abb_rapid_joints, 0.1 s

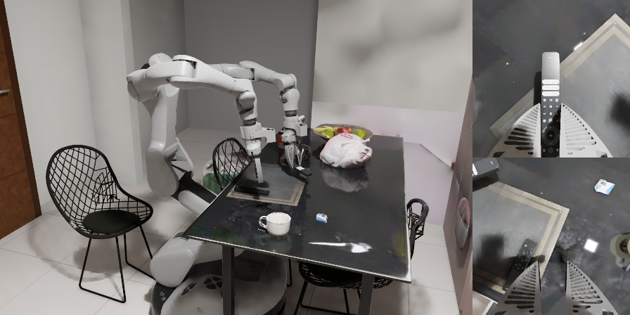R joints 32 -34 -125 -104 156 -44 -44, 485 -77 120, 16 7 -98, 44 -90 0, 49. L joints -6 51 94 -87 -79 75 -11, 570 242 74, 15 -12 -98, -63 -77 0, 34. Camera 962 -1668 813, -32 88 -34, 94 34 0
T_ROB_R: MoveAbsJ [31.9,-34.2,-125.2,-103.6,155.8,-43.8,-44.1], vmax, fine, tool0;
T_ROB_R: g_MoveTo 49.0;
T_ROB_L: MoveAbsJ [-5.6,50.8,94.2,-87.2,-79.2,74.8,-11.1], vmax, fine, tool0;
T_ROB_L: g_MoveTo 33.9;

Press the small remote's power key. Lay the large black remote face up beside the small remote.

T_ROB_R: MoveAbsJ [33.0,-36.4,-125.5,-104.8,155.0,-45.1,-43.7], vmax, fine, tool0;
T_ROB_R: g_MoveTo 49.8;
T_ROB_L: MoveAbsJ [-13.3,51.2,105.7,-93.3,-56.6,62.3,-38.4], vmax, fine, tool0;
T_ROB_L: g_MoveTo 28.9;
